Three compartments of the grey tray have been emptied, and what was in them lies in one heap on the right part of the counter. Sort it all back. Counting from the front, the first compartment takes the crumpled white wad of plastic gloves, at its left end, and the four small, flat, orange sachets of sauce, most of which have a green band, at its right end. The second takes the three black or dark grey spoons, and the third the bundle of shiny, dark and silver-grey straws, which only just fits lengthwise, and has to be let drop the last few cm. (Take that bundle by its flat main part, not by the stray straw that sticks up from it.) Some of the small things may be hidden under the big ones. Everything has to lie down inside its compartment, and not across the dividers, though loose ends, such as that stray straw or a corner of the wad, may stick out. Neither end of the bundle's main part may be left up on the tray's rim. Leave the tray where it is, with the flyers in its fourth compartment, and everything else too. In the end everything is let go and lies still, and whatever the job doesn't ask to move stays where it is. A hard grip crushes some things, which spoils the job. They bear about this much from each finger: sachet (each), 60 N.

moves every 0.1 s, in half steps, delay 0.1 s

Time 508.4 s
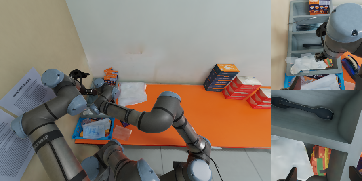C548 R435719392500600500597500526088 L424642368504589546600498495088

hold
hold
hold
R500504498
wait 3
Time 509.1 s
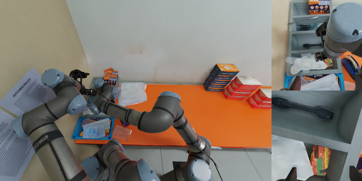C548 R435719392500600500597500526088 L424642368504589546600498495088

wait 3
R521486502
R576456501
R646418497
R710392490
R682408490
R692414481
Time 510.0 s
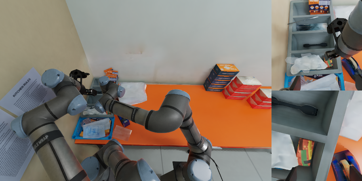C548 R449711391500600499597500526088 L424642368504589546600498495088

R661434479
R619454484
R577472488
R544484493
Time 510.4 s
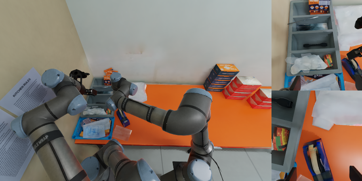C548 R470702389500600500597500526088 L424642368504589546600498495088

R522492498
R510496500
R507498503
R502498502
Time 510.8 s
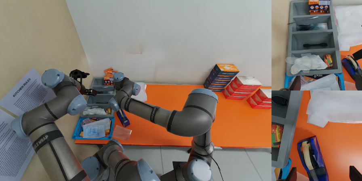C548 R472701388500600500597500526088 L424642368504589546600498495088

hold
hold
hold
hold
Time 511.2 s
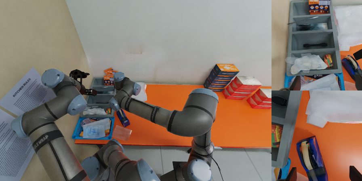C548 R473701388500600500597500526088 L424642368504589546600498495088

hold
hold
hold
hold
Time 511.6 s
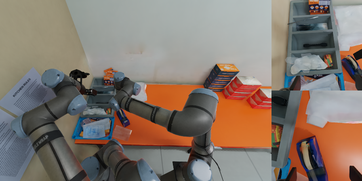C548 R473701388500600500597500526088 L424642368504589546600498495088

hold
hold
hold
hold
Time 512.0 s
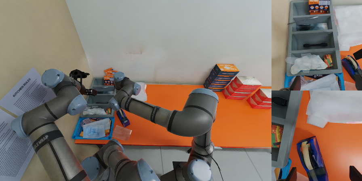C548 R473701388500600500597500526088 L424642368504589546600498495088

hold
hold
hold
hold
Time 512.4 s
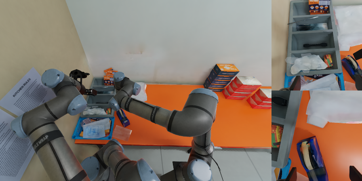C548 R473701388500600500597500526088 L424642368504589546600498495088

done
